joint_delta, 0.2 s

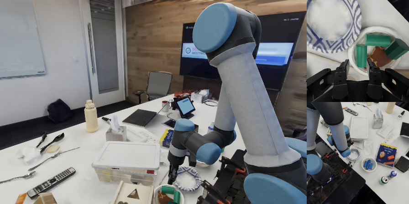R joints -193 -58 148 -185 -85 134, 376 73 88, 10 7 -99, -54 84 0, 35. Camera 91 546 662, 62 -71 -34, -75 -66 3

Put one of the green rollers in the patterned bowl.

R525510494495495523500
